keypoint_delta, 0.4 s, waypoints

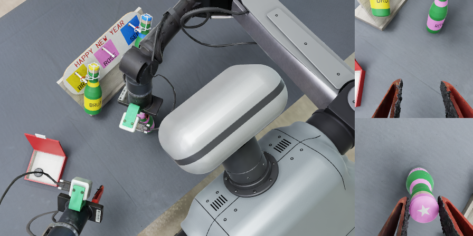R -99 894 234, -8 97 -22, -93 0 36, 27. L -217 872 29, 19 71 68, 96 0 -26, 37. Camera 1064, 0 97 24, 100 0 0

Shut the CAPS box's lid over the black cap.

R500500499518500495482500509 L500500500504500500495500502
